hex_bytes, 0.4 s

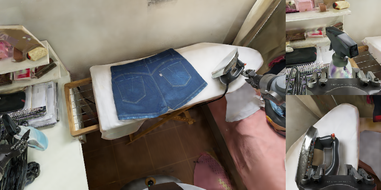R 495 810 487, -1 77 63, 67 47 -57, 42. L -476 741 193, -1 54 84, 100 0 1, 51. Camera 891, 0 90 43, 100 0 0

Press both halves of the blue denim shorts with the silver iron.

80080080080080080098D9E48DD7A68028087FEE73
